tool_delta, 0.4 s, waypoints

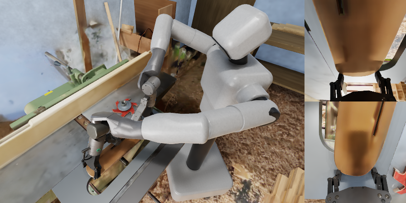R -35 724 542, -12 99 -5, -88 -9 46, 68. L -272 714 265, -33 91 -25, 77 10 -63, 70. Camera 758, 0 72 69, 100 0 0

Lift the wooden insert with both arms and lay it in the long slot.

R522502500498502501490 L497500508499501502489
